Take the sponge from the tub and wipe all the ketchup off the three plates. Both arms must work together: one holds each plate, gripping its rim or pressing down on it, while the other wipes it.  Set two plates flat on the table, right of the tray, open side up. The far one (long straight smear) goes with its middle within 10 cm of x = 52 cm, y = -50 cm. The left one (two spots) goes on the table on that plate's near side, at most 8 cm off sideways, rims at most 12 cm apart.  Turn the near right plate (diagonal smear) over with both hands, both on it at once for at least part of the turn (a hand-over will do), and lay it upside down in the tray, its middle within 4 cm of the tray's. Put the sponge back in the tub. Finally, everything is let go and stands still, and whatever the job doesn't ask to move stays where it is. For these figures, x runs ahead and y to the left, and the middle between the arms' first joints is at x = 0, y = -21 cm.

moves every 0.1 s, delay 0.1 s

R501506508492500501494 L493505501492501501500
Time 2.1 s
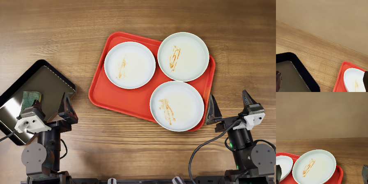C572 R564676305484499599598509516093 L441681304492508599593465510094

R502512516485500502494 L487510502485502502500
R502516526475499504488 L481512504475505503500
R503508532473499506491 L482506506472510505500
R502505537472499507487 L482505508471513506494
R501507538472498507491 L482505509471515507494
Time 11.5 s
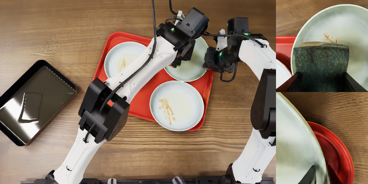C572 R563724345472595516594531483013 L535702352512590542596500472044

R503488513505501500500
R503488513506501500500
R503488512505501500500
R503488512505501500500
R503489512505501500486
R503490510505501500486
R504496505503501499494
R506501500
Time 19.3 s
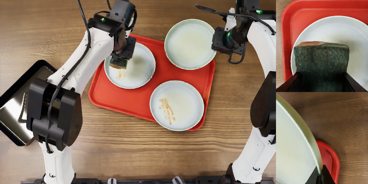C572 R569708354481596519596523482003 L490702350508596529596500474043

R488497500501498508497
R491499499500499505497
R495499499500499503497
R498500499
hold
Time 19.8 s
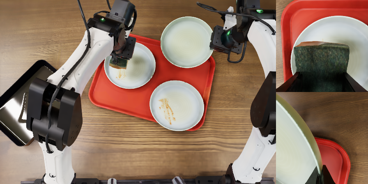C572 R565707354472594520594531484003 L490702350508596528596500474043

hold
hold
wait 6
R519503503498507501497
R538505507496514502497
R564507513493523504497
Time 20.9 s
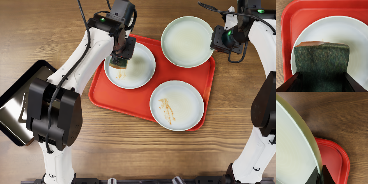C572 R567707354472594520593532481003 L490702350508596528596500474043

R578507518492529505497
R579509521493530506497
R574512521494528506497
R554524517497519505497
R538534514499511503497
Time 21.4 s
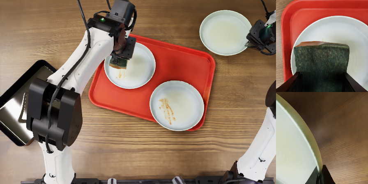C572 R600713360475595519577531445003 L490702350508596528596500474043

R517529509500504502497
R504520507
R498508507
R497509503
R496510500
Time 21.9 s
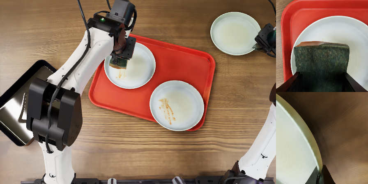C572 R609721362475595521572533439003 L490702350508596528596500474043

R495510499
R495510498497500502497
R495510498497500502497
R495509498498500502525
R497507498498500500525
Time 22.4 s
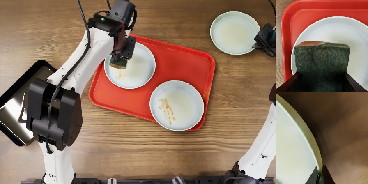C572 R609722363474594522572534440007 L490702351508595529596500474044

R497505498498500500516
R498503498
R498502499
R498502499
R498486499
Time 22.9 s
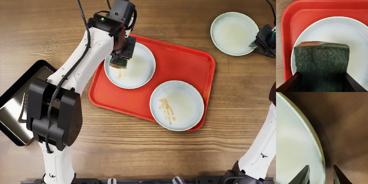C572 R608723363474594521572534439027 L490702351508595529596500474044

R499470499
R491455501502498499500
R484444506506496497500
R458454499506492497500
R440458497509490496500
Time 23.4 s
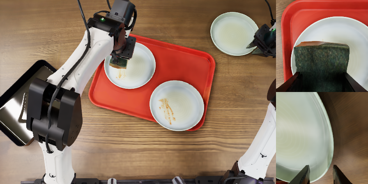C572 R604720359470595513572531438027 L490702351508595529596500474044

R427465490509488497500
R423475484506488498500
R426482482504489499500
R428484482504490499500
R428482484505491499505
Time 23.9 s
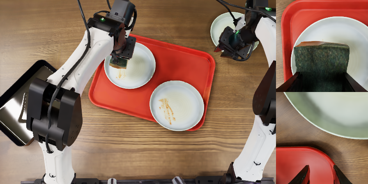C572 R569714353470595510584532456027 L490702351508595529596500474044

R428481485505491499505
R428481485505491500500
R429483485505491500500
R438483488505493500500
R446482491505494500500
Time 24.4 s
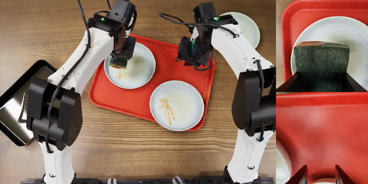C572 R536714344468595504591531472032 L490702351508595529596500474044

R463482496506497501500
R474482501506498501500
R488482506506500501500
R495482508506501501500
R499482510506501501500
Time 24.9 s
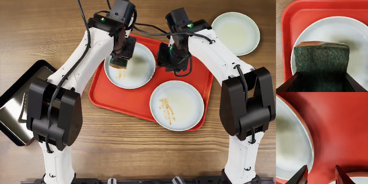C572 R522714339468595501592531478032 L490702351508595529596500474043

R499482510506501501500
R499482510506501501500
R499482510506501501500
R499483510506500502500
R499484508505500502500
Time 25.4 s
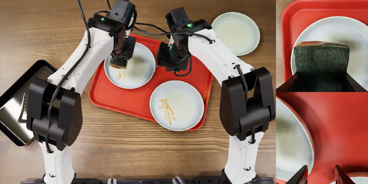C572 R522714340469595502592531477032 L490702351508595529596500474043

R499487506504500501500
R500492504
R501498501
hold
hold
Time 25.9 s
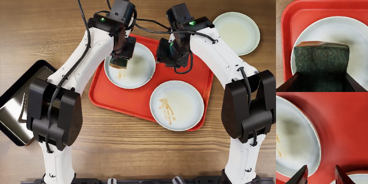C572 R522710342468594506592533478032 L490702351508595529596500474043

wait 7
R496511494
R491520488
R489531486
R487537487496500499500
R489533493496500499500
R493535493495500498500
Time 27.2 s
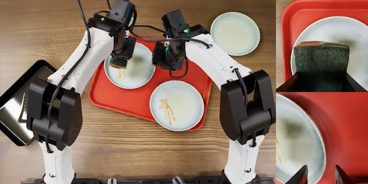C572 R518714342466593511591536480032 L490702351508595529596500474043

R496535491493500498500
R498531489493500497500
R499526489493500498495
R499523489494500498495
R499523490494499498500
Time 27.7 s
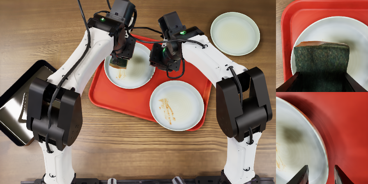C572 R517718343466593511591536480030 L490702351508595529596500474043

R499523489494499498500
R499523489494499498500
R499519490495499498500
R500511494497500499472
R500503498499500500472
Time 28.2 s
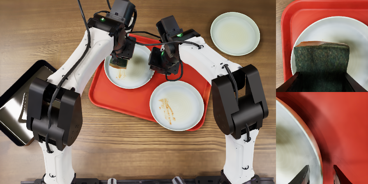C572 R516723341468594507592533479017 L490702351508595529596500474043

R500500500500500500493
hold
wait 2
L499513500500498501490
L499526499500497501490
L497542497499496501490
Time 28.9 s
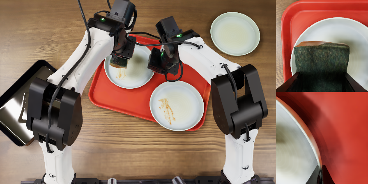C572 R516723341467594506592533479002 L490702351508595529596500474043

L494556490496494501490
L494553489495495502490
L494546490496496502490
L499529502498497502490
L504518510498497502490
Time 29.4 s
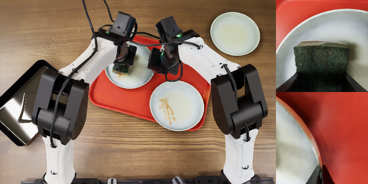C572 R516723341468594506592533479002 L491719352509595530597499476043

L508512507498497501490
L510511498498497501490
L507510482498497502490
L504510471498498501490
L496510466497498501490
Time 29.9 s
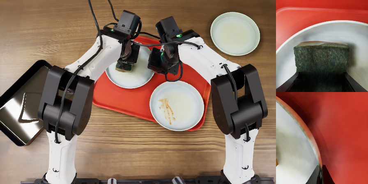C572 R516723341468594507592533478002 L493720354507595532597500478043

L488510463496498501490
L485511475495499501490
L484511489495499501490
L491510504496499501490
L495510515496499501490
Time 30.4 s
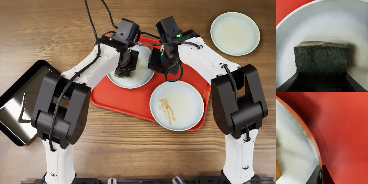C572 R516723341468595507592533478002 L492720349507595532598500478043

L503510518497500501490
L508510513
L508511495497500501490
L507511482
L501511471
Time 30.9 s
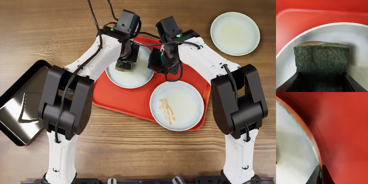C572 R516723341468595507592533478002 L493720355507595531598500479043

L496511461497499501490
L489510465496499501490
L484511473495499501490
L486511493496499501490
L489510505496499501490
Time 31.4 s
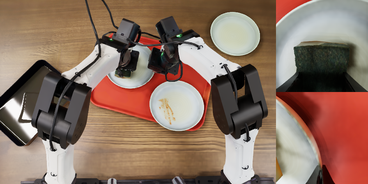C572 R516723341468595507592533478002 L492720349508594532597500478043

L494500504496499501490
L500492501497500501490
L498470498
L494450502
R499489500 L479433503503500499490
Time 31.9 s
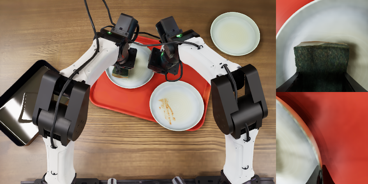C572 R516723341468595507592533478002 L490718349505596526598501479043

R499478501 L465422503506500498490
R496462505 L456422502507500497490
R494448510503500501498 L457428501508501497490
R491443515507500503498 L470447499506503498490
R490443517508500503498 L480462497505503498490
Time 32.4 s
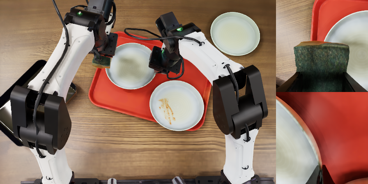C572 R517717339471596500593528476002 L475694348504597525598501481043

R492455512507500503498 L491475498504503498490
R493465512508500503498 L497481497503502498490
R495474508507501503498 L499482498504502498490
R496476507506501503498 L500483499504501498490
R496476507506501503498 L500483499504501498490
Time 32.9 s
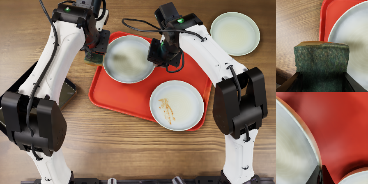C572 R516710340470595501593529477002 L471690348504597525598501479043

R496476507506501503498 L499483499504500498490
R496477507506501502498 L499485499504500498490
R496480505505500502498 L499490499
R498489502 L500497499
L500502500
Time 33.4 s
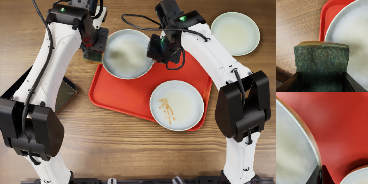C572 R515704342468594507592533479002 L471685348506595529598500479043

R501503499 L500503500
R501504500 L500503500
R501503500 L500503500
R501503500 L500503500
R501503500 L500503500
R501503500 L500503500
R500503500 L500503500
R500503500 L500503500
R501503500 L500503500
R516498496500505500498 L500503500
R531493493500509500498 L500503500
R553488484499514500498 L500503500
R571480482501519500498 L500503500
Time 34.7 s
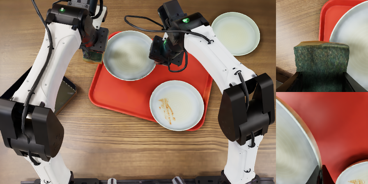C572 R519704340469595506591532475002 L471685348507595530598500479043

R579482478502522500498 L500503500
R579488474501522500498 L500503500
R576498469500521500498 L500503500
R575506467499521500498 L500503500
R572512464499520500498 L500503500
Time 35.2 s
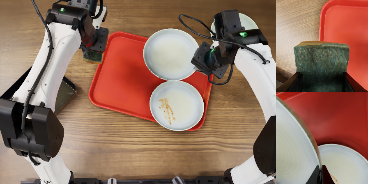C572 R551697330472594517580533449002 L471685348507595530598500479044

R570516462500518500498 L500503499
R568519460500517500498 L500503499
R566521458500515500498 L500503499
R564522459500514501498
R562522459500513501498
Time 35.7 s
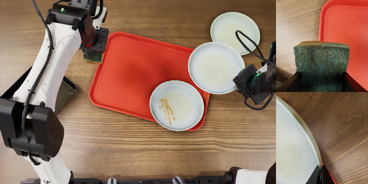C572 R583703315480595524560531426002 L471686348507595529598500479044

R554527463501511502498 L515505490499496501490
R547531466502508502498 L531508480498491502490
R532538474501502503498 L551512466497483502490
R520545480500498504498 L565509459499477502490
R503541486499496505498 L567507456500472502490
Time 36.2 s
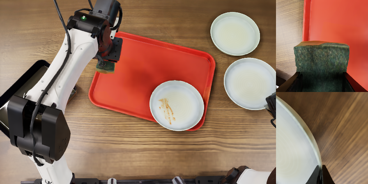C572 R608713303488595529545531417002 L483692340504597523599500483044

R494531489499496505498 L564505457501468503490
R491520493500496505498 L561509457500466504490
R491516494500498505498 L562513461501465504490
R491514493500499505498 L559509469504467502490
R491513493500499505498 L554504474505469501490
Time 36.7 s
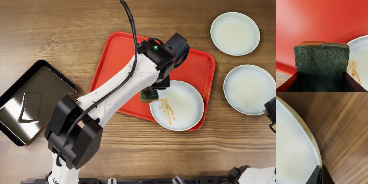C572 R609721302487595528548531418002 L513700318491598516599507510044

R491511493499499505498 L539498484505474500490
R491510493499499505498 L529497491506479500490
R491510493499499505526 L515494498506485500490
R491509493499499505526 L507492502505490500490
R493508494500499504516 L502491504505494500490
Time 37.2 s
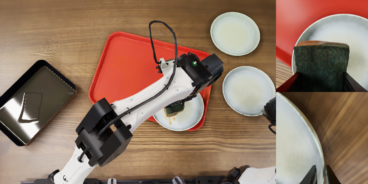C572 R609722302486595528548532418011 L527703310486598514594509532044

R496505496 L501491504504496500490
R498503498 L501491504504498500490
L501491504504498500490
R500485500 L501493503503499500490
R500468500 L500495501
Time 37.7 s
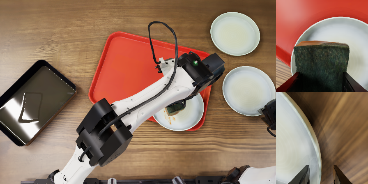C572 R607724300482594528547533418027 L527702311486598515593508537044

R495454507501493499500 L500496500
R496444520505486495500 L500497500
R485459526506476496500 L501497500
R471477528505467497500 L501498500
R464489527504463499500
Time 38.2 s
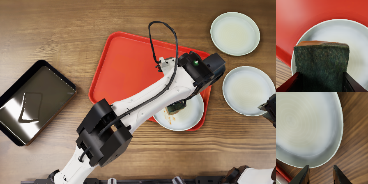C572 R602712300476594522554532422027 L527702311485598516592508537044

R462494526503461501500
R462495526503461501500
R461495527503460501500
R461495527503460501500
R461495526503460502500
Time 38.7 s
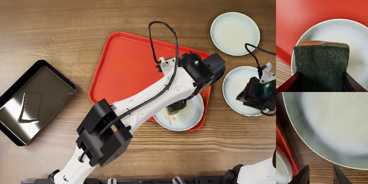C572 R584711310464593504586535463027 L527701311485598516593508537044

R461496526504460502500
R460496526504460502500
R460496525503460503500
R460497525503460503500
R466498523504464502500
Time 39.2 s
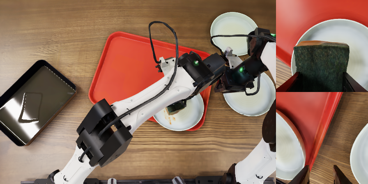C572 R567712318462591483591540510027 L527701311485598516593508537044

R470498520504468502500
R479497516504475501500
R485497514504480500500
R492497509503487498500
R496497506502492498500
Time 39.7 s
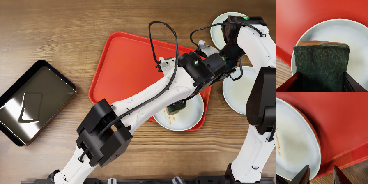C572 R557712324465589472580544540027 L527701311485598516593508537044

R499497504502495497500
R500497504502497497500
R500497504502497497500
R499497504501497497500
R499497504501498498500
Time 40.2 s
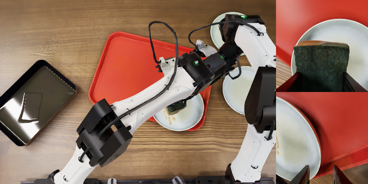C572 R556712324467590471579543544027 L527701311485598516593508537044

R499499502
hold
hold
hold
hold
